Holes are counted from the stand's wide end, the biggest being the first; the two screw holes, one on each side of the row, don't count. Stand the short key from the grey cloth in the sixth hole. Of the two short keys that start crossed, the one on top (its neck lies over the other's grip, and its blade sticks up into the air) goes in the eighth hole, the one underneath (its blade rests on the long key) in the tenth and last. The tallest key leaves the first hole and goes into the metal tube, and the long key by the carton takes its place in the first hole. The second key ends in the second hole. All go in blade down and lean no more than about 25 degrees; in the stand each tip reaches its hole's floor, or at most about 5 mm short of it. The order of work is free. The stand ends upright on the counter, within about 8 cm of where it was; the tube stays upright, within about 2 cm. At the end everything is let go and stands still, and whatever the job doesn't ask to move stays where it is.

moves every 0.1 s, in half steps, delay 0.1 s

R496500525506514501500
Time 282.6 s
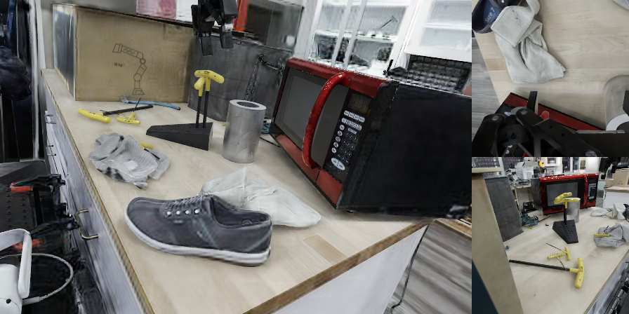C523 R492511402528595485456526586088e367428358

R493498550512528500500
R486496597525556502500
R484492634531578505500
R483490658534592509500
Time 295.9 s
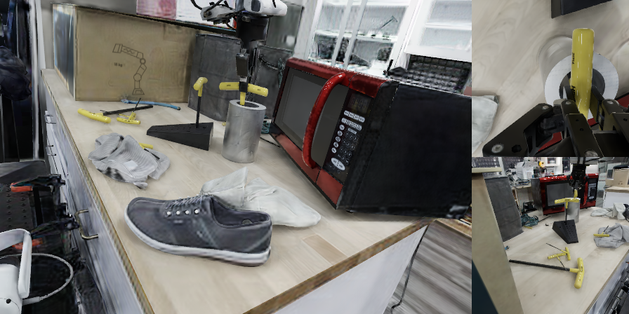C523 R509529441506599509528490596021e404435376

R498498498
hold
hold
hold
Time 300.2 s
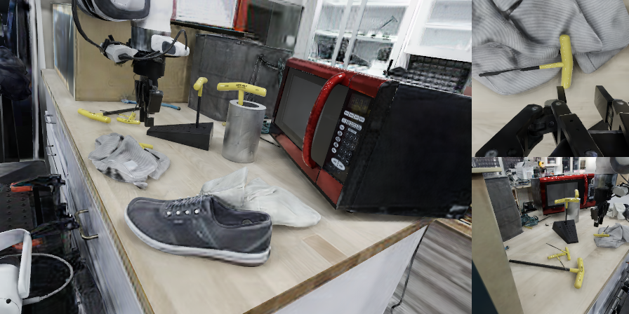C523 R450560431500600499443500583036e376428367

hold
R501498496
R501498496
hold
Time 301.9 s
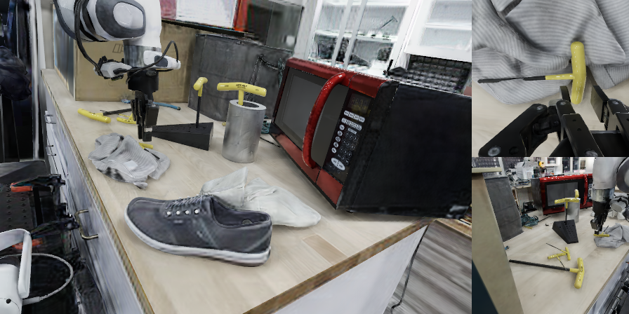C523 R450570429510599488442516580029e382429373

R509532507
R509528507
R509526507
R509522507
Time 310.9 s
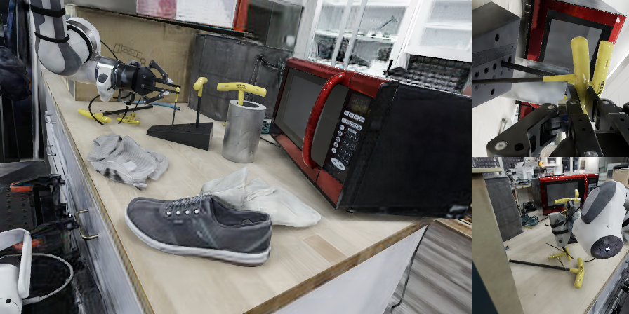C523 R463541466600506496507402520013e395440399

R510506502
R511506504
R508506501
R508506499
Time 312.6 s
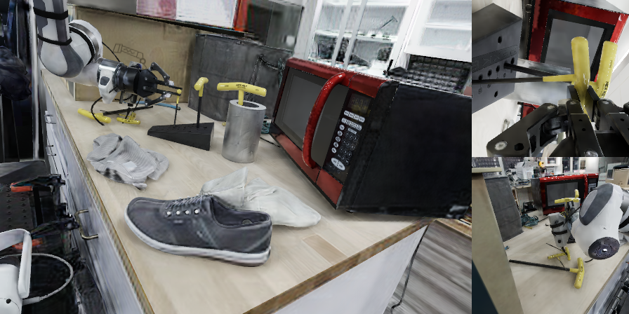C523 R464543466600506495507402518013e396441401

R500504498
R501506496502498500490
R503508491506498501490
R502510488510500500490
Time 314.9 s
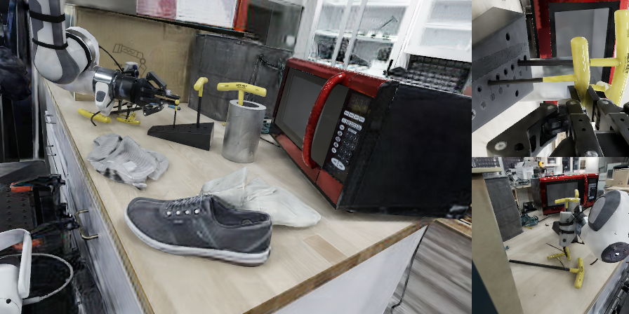C523 R465548459600507497507401493013e397441400

R499502496
R497502496
R497502496
R497502496
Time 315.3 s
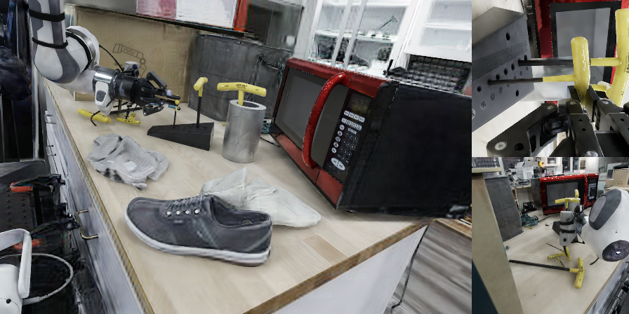C523 R465548459600508497508401492013e396440399

hold
hold
hold
hold
R498500500500500500514
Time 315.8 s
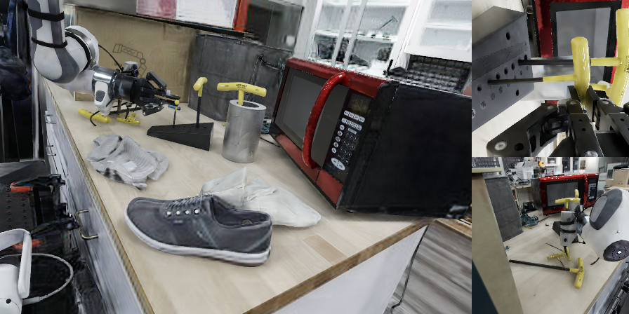C523 R465548459600508498508401493013e396440399

R498500500500500500514
R498500500500500500514
R500496502500500500507
R503492506
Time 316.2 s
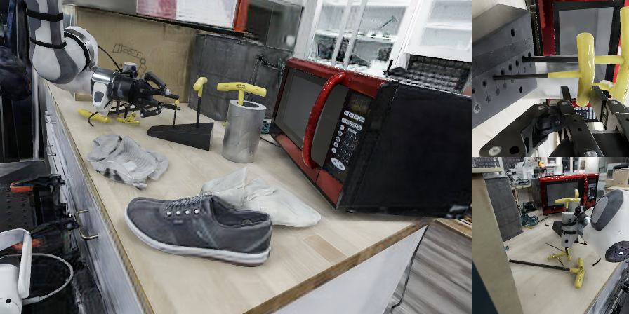C523 R464549458600509498509401494027e396440399

R505490507
R505490507
R505490507
R503492506
R503496504
hold
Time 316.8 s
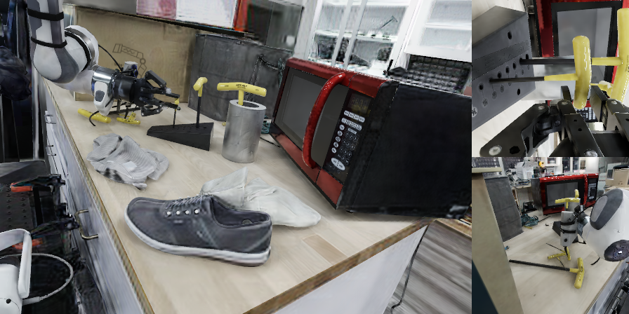C523 R464548459600509498508401493027e396440399

R474498502
R450494502
R410498510521512517500
R383500518543524532500
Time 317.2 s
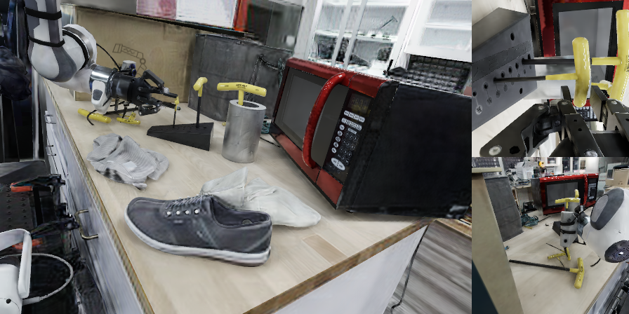C523 R461549459599511497510401491027e395440398

R387504529566538549505
R402508537580546559505
R425510538586556562506
R438516534587562564500
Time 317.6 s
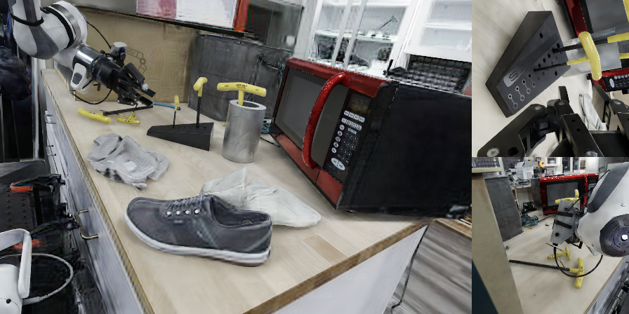C523 R444551463591539486530414459032e388436394

R442522531581568565500
R442526529577572565500
R438528530571576566500
R438528532565580567500
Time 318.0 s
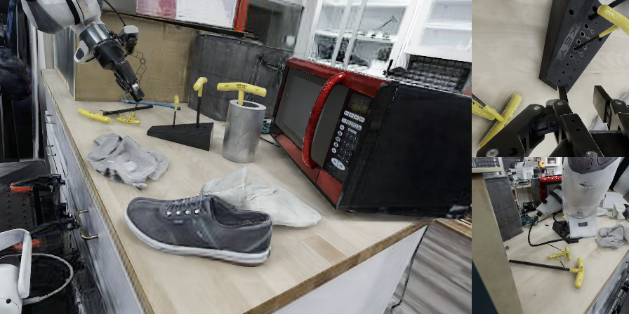C523 R433554469565575483534452419034e383432386

R438528530557584568500
R438530530551586571500
R445528526540576565500
R455526521531564556500
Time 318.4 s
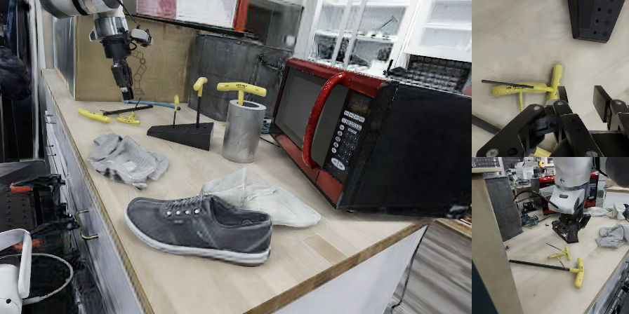C523 R423557475526596491506489401034e382431383

R465524511520546541500
R470522504513534530500
R477524495505518519500
R482522491500510512500
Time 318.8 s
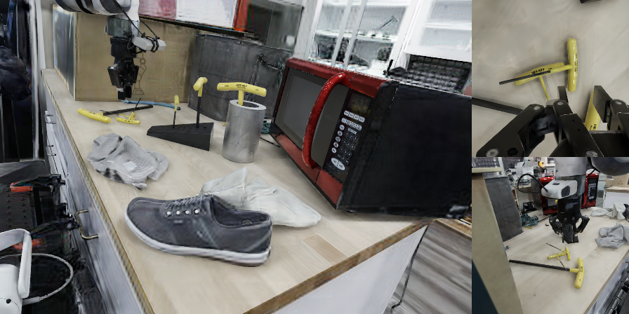C523 R419557479504600501482501402034e384431382

R488522488497504509500
R490522487497502507500
R492522487497500507500
R492522487497500505500
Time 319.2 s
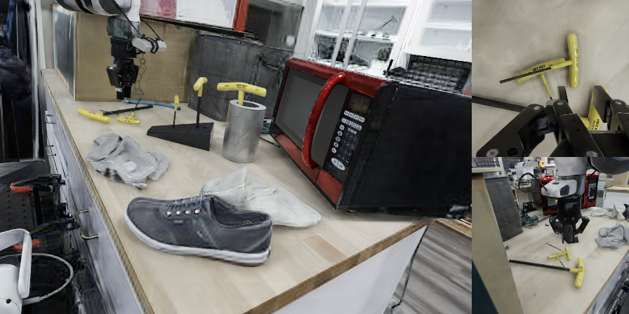C523 R418558479502600502479502402034e384431382

R492520489
R493514495
R496508499
R496502503
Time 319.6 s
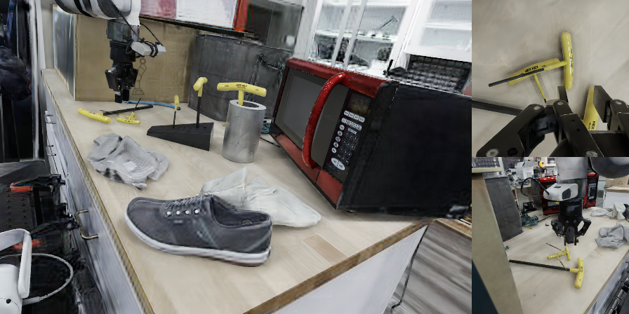C523 R418560477500600500479500402034e384431383

hold
R498496502
R498496502
hold
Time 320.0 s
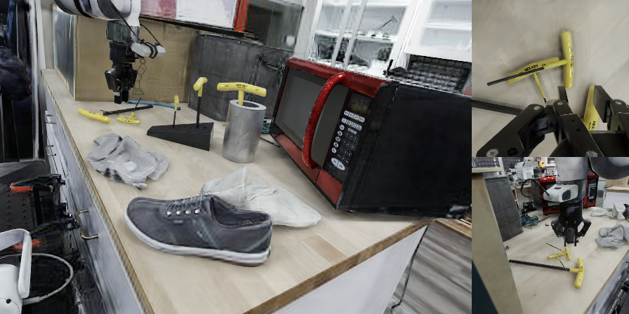C523 R417560478500600500479500402034e385431383

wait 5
R500526502502500500494
R498554502506500499494
R498560500506500499495
R497572496
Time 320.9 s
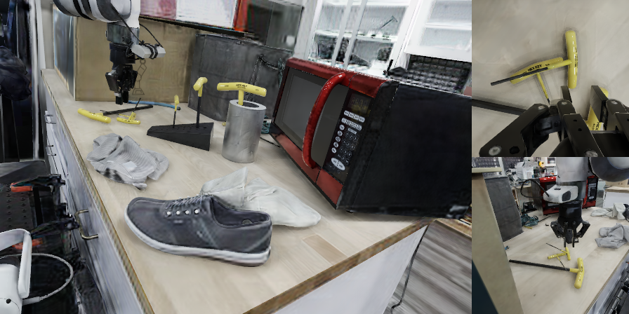C523 R417562479500600503479503402027e386432384

R497570496
R498554498
R496550499
R496546501
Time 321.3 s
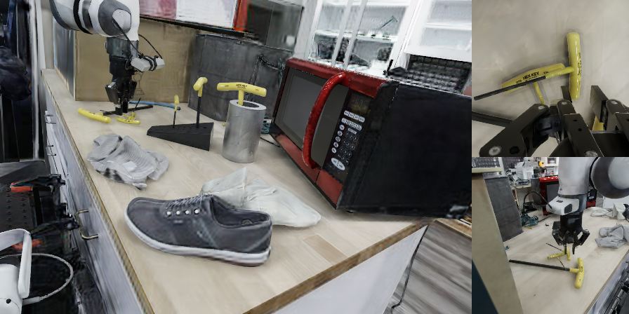C523 R417570478500600504480503402027e391434387

R498536498
R498528498
R498522498
R498516498500502498488
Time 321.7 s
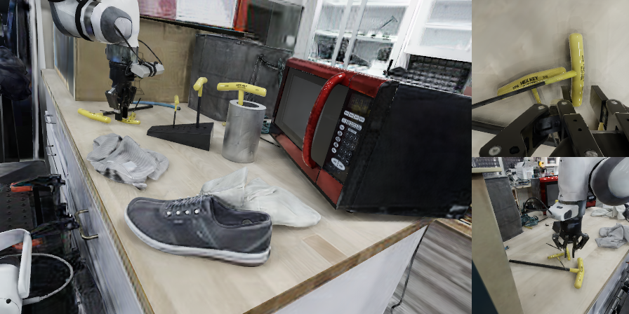C523 R417574478499600503480503402027e394435389

R498514498500502498488
R498512498500502498490
R498512498
R498512498
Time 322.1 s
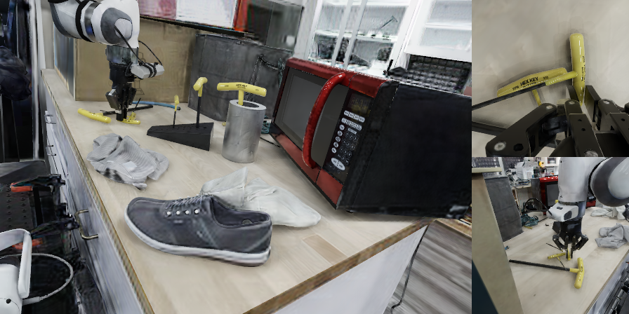C523 R417574478499600504480504402015e394435389

R498512498
R497510496
R497508496
R500504498
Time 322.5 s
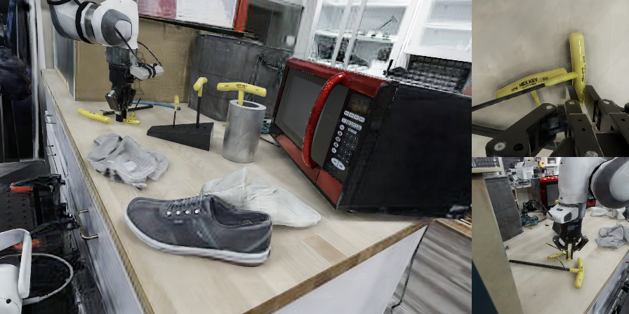C523 R417576478500600503480503402015e395435389

hold
R501498494500516500500
R502498488500530500500
R503498481500540500500
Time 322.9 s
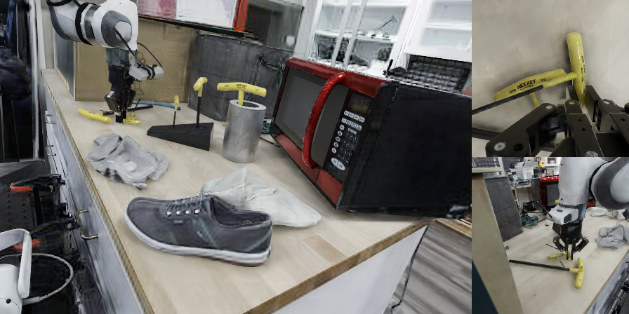C523 R417576478500600503476503403015e395436389

R503496477500544500500
R501496478500534500500
R500496472498536500500
R497496468498540500500
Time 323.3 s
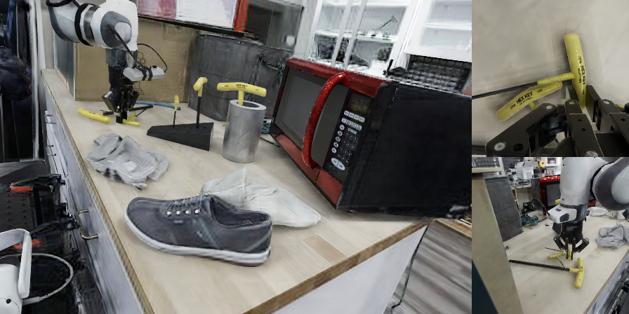C523 R418576477501600504458504410015e394435389

R497496470498532500500
R496498474498520500500
R495500479498510500500
R493500481498506502485
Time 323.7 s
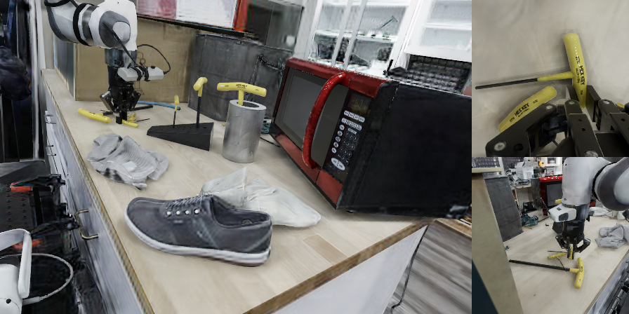C523 R418576476502600504446504416015e393435389

R493500481498504502485
R493500483498502502486
R493500483498502502487
R493500483498502500487
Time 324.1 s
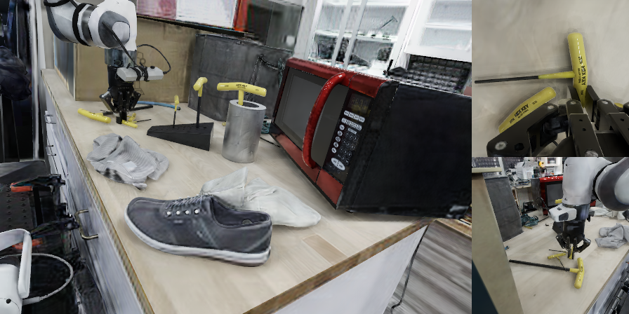C523 R418576476502600504444505417013e393435388

R493500483
R494500487
R497500490
R499500496
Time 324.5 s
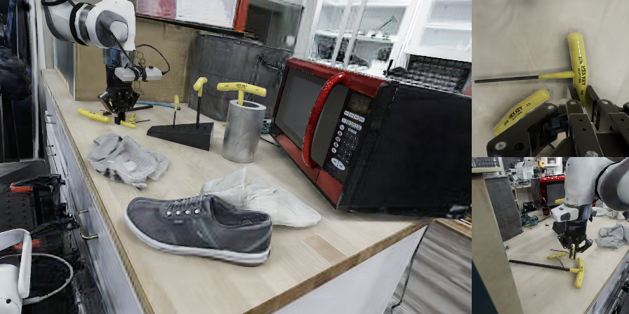C523 R418577474502600504443504418013e392434388

hold
hold
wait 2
R500474502
R500448502
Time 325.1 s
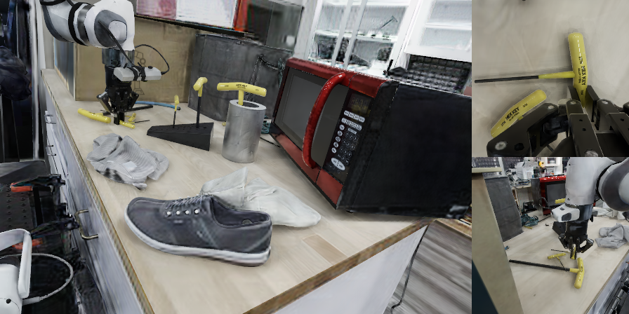C523 R417576473502600503443504418013e391434387

R514408498487470482490
R526374498476442459490
R538364500461418441490
R545370501453406430490
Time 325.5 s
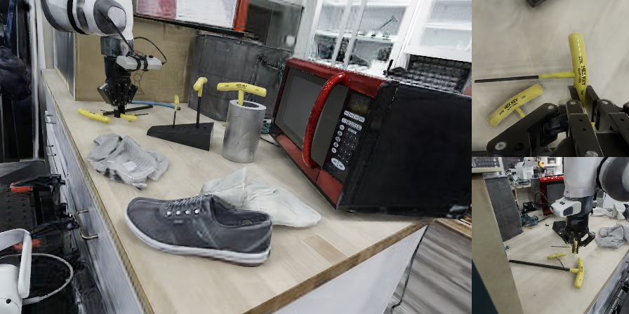C523 R419568471510599496458501409013e386432384

R549382503445404427490
R553394504439404428490
R556402508431406432490
R558406511425408432490
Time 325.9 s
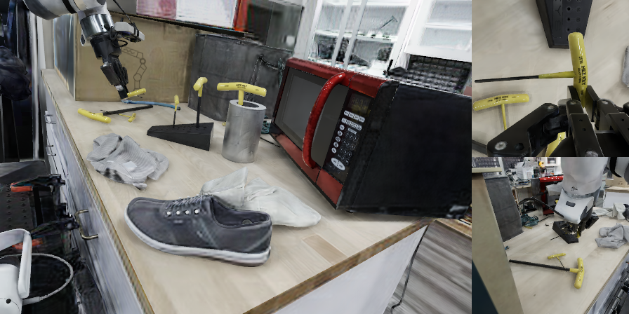C523 R425553468550585483503479402013e378430381

R559412513417410436490
R557420516410414437490
R559436513400420440490
R558448511392426441490
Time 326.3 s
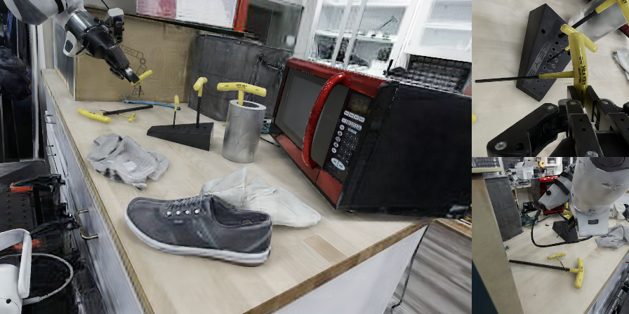C523 R433540466583553483529434431013e376431383

R566466510386436444490
R571480512380444443490
R573512515407464459490
R573542517433480474490
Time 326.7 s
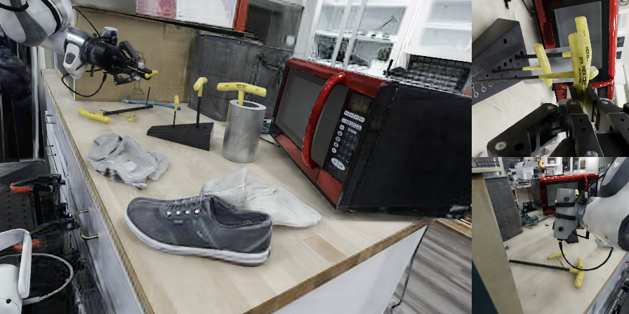C523 R443534463598518492517402490013e381433389

R560548523464494487490
R547542527481498493490
R527524534491500497490
R514508538
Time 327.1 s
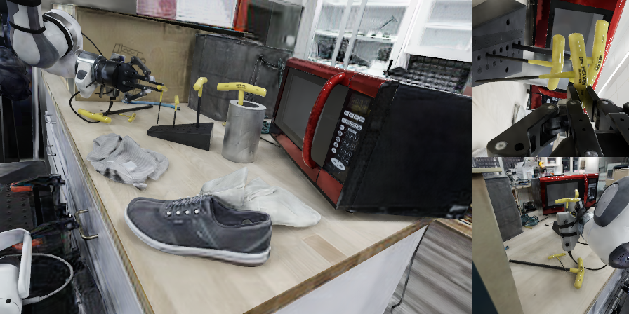C523 R452542461599509493510401513013e389437397

R508496537
R505490536
R505490534
R504494528
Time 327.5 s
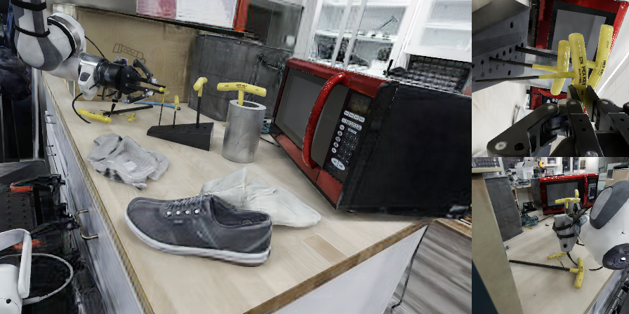C523 R453542463599509492510402515013e391439399

R503500518
R499504508
R498504502
hold
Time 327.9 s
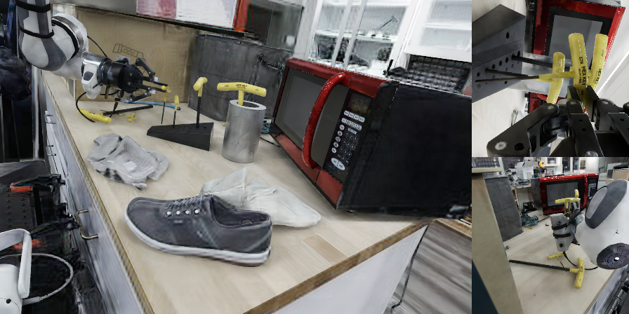C523 R453542465599508493509401514013e392440400

hold
hold
R500496498
R502498498
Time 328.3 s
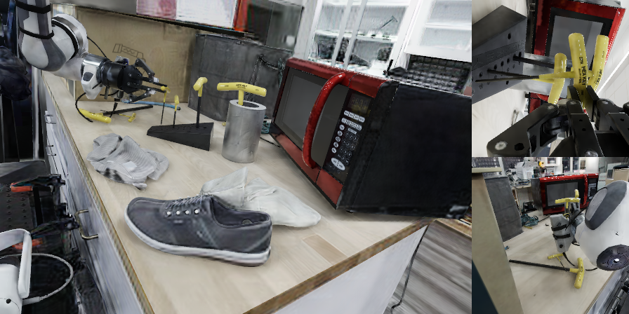C523 R453542466599508493509401514013e392440401

R502498498
R502498498
R502498498
R502498498
R509502493
R515506490
R517508489
R511512490
R505518493
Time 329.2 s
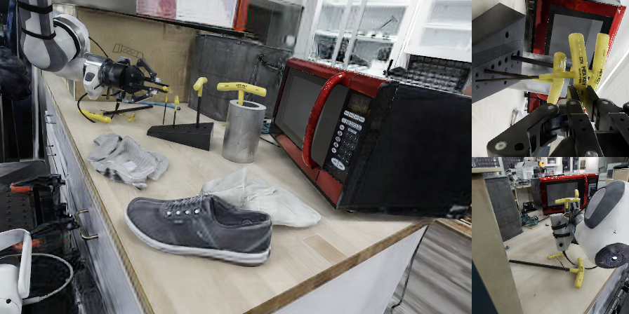C523 R455542465599508492509401514013e393440400

R501520496
R502520498
R502520498
R504518497
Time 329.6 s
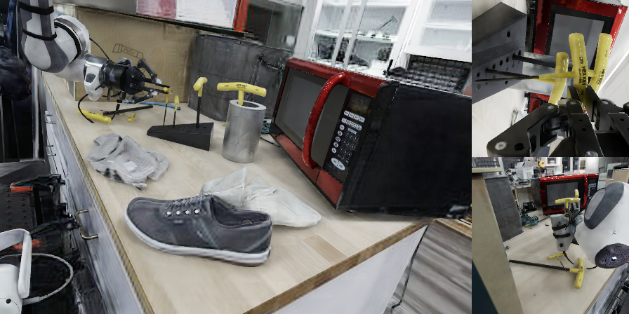C523 R455543465599508493509401515013e393440401

R504516499
R506516499
R506514501
R507514503
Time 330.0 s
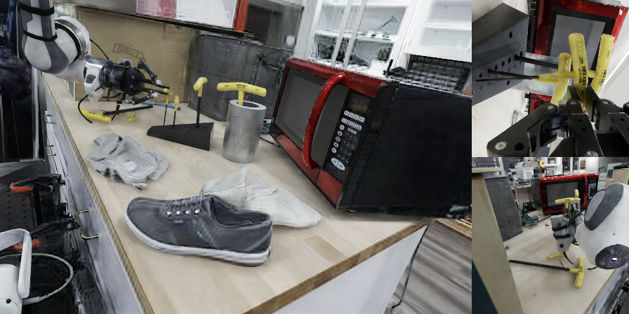C523 R455543465599508493509402515013e394441401

R507514503
R504516501
R502516500
R502516498
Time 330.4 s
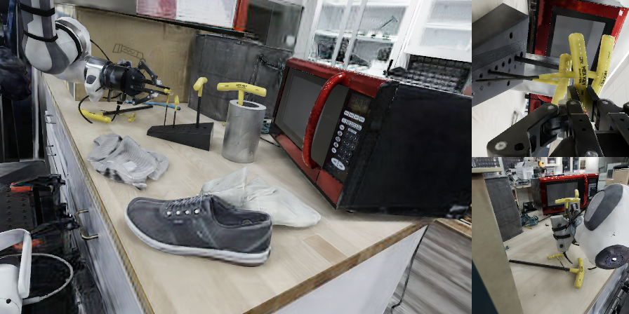C523 R456544465599508493509402515013e394441401

R502516498
R502514498
R502512498
R502512498
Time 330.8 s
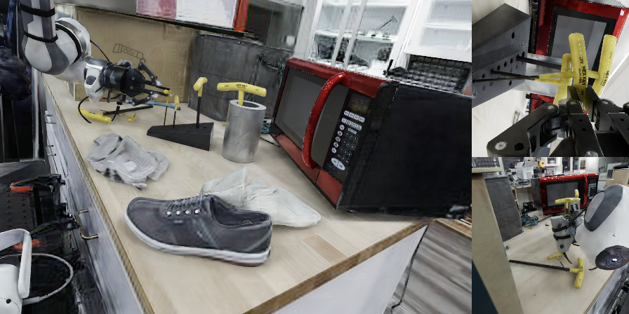C523 R455544465599508493509402515013e394441401

R502512498
R502512500
R500512500
R500512500
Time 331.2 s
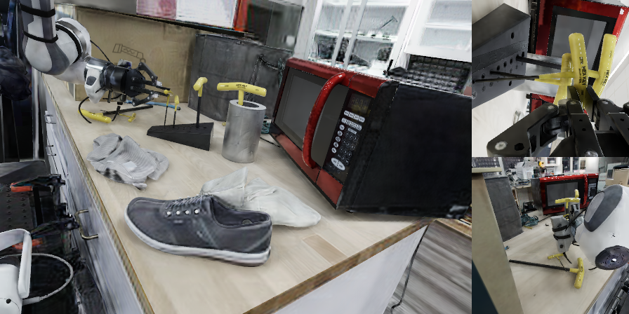C523 R456544465599508493509401514013e394441402

R500512500
R500512500
R500512500
R500512500
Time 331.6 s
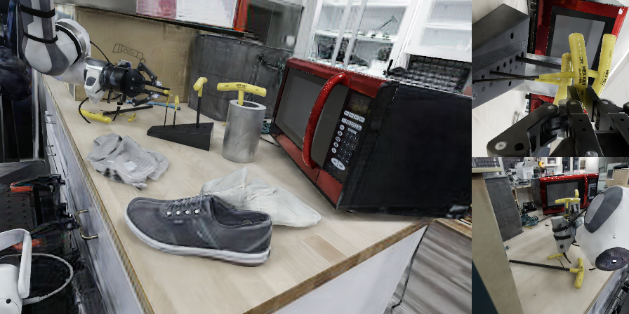C523 R456544465600507493508401514013e394441402

R500512500
R502502500
R502492498
R494486501
R486480502
R486480502
R486480502
R486480502
R486480500
R488480500
R494480499
R498482498
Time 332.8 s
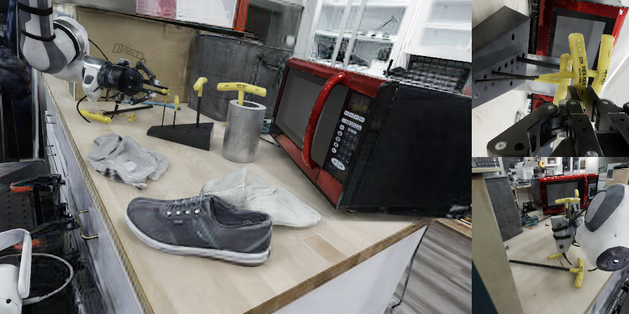C523 R454543465599509493509401513013e393441401

R501490496
R501496494
R501502494
R501504494
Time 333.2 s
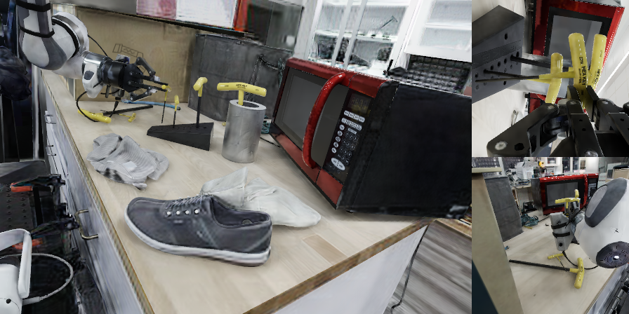C523 R454541466599509493509401513013e391439400

R501504496
hold
hold
hold
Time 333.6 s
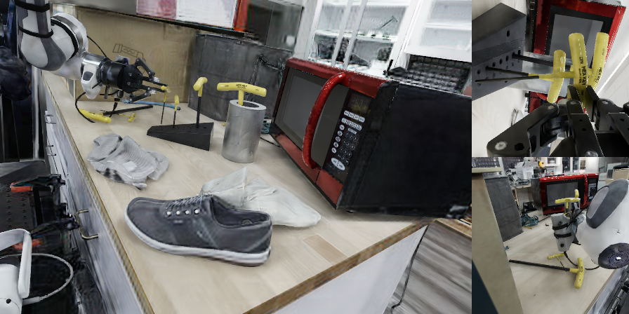C523 R454542465599509493510401514013e391439400

hold
R508506499
R514512496
R514512496
R512514498
R509518503
R507518507
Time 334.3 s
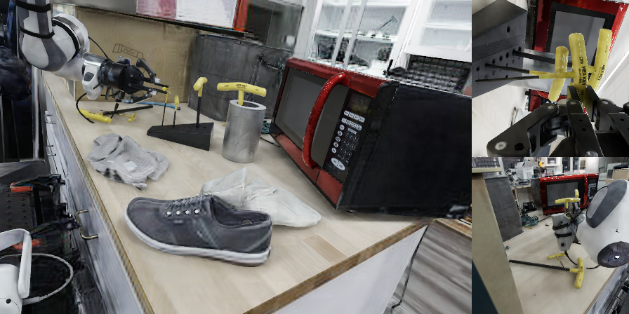C523 R455542463599509492510402515013e392439400

R505518507
R505520509
R505520509
R506520511
R508520513
R508520515
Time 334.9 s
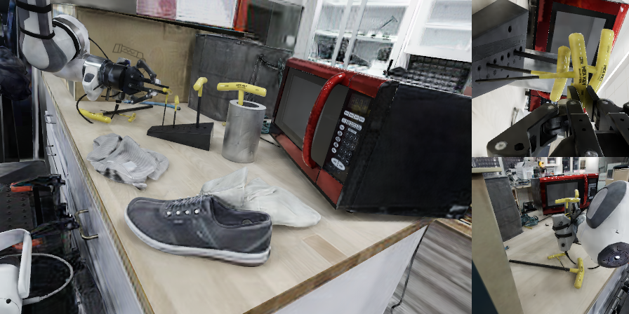C523 R455543463599509492510402515013e392440400

R509520517
R508520515
R506520513
R504520512
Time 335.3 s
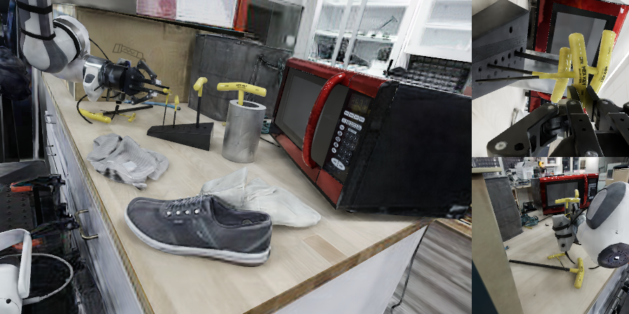C523 R455543463599508493510402516013e393440400

R503520510
R503518510
R503518510
R504516512
R504516512
R504516512
R503514510
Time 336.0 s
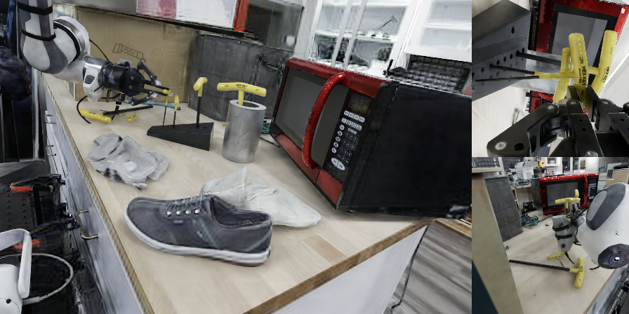C523 R455544463599509493510402515013e393440400

R503510510
R501512508
R499512506
R499512504
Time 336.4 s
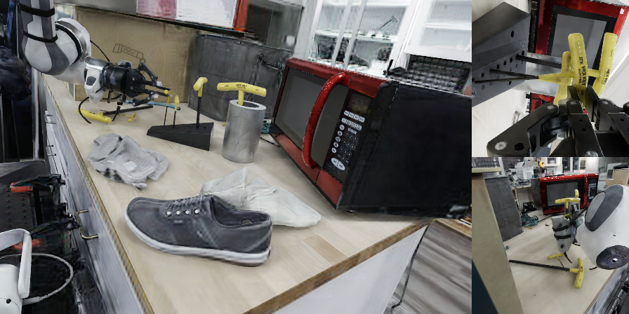C523 R456544464599508493509401514013e394441401

R498512502
R498512502
R498512502
R498512502
R498512502
R498512502
R498512502
R498512502
R500502500
R502492498
R492486501
R483480505
R484480502
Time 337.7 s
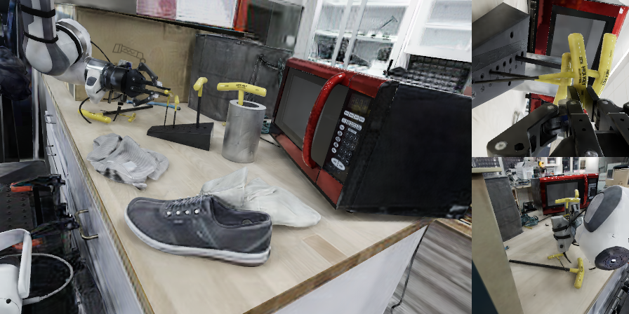C523 R456544465599507493508401514013e394441402

R484480500
R487480496
R491480493
R491480491
